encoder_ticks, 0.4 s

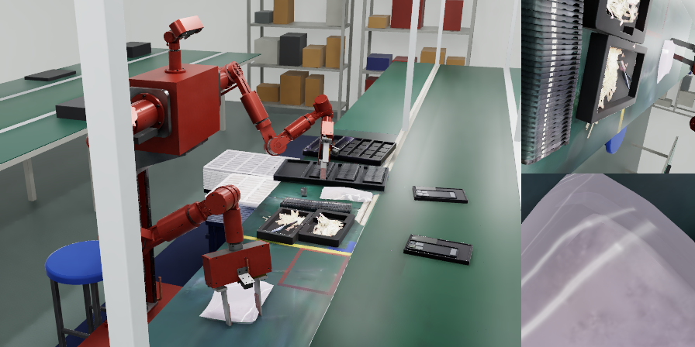R joints 138 -53 -104 -82 32 114 42, 432 -520 15, 17 -14 -98, -64 -77 0, 79. L joints -121 -93 53 -98 -56 129 -23, 423 311 120, 20 -88 -44, 17 -41 90, 82. Camera 896 -1679 841, -32 88 -34, 94 34 0
3617,1441,867,1117,2412,3342,2526,79,676,991,2646,935,1412,3510,1792,82

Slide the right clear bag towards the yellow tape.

3594,1442,885,1078,2412,3373,2576,80,689,991,2670,955,1369,3503,1792,81
